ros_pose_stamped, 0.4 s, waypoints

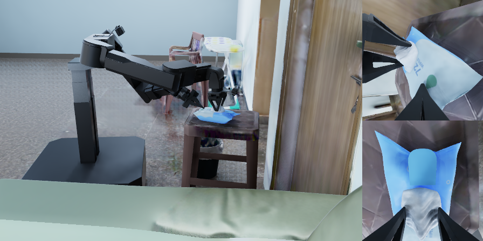R 694 -174 590, 8 -4 -100, -52 -86 -1, 43. L 622 -123 580, 77 -46 -45, -56 -16 -81, 0. Base. Camera 403 -1750 1105, 6 94 -34, 100 -7 0
right_pose: {position: {x: 0.6942, y: -0.1740, z: 0.5905}, orientation: {x: 0.962, y: -0.269, z: 0.045, w: 0.008}}
right_gripper: {position: 0.0434}
left_pose: {position: {x: 0.6221, y: -0.1228, z: 0.5796}, orientation: {x: -0.571, y: 0.629, z: -0.504, w: 0.154}}
left_gripper: {position: 0.0000}
base: {forward: 0.0000, left: 0.0000, turn_left: 0.000}

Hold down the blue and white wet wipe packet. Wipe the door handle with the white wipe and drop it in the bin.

right_pose: {position: {x: 0.6912, y: -0.2160, z: 0.7193}, orientation: {x: 0.962, y: -0.219, z: 0.117, w: 0.113}}
right_gripper: {position: 0.0000}
left_pose: {position: {x: 0.6220, y: -0.1228, z: 0.5937}, orientation: {x: -0.572, y: 0.631, z: -0.501, w: 0.155}}
base: {forward: -0.0001, left: 0.0000, turn_left: 0.000}
